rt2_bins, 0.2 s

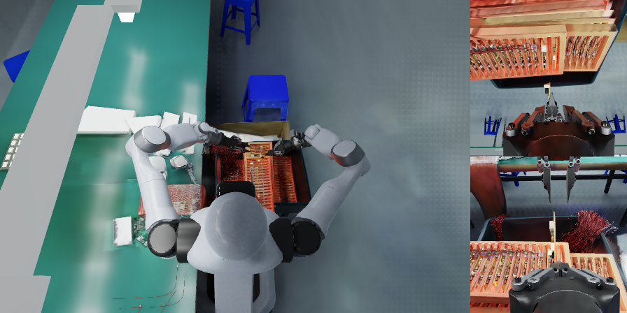R 529 -183 -18, 0 74 -67, 100 1 0, 1. L 531 -84 40, 0 -84 -54, 100 0 -1, 29. Camera -143 10 1265, 46 -1 -89, -1 -100 1

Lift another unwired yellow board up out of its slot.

0 128 128 128 128 128 128 255 128 127 122 129 126 128 214
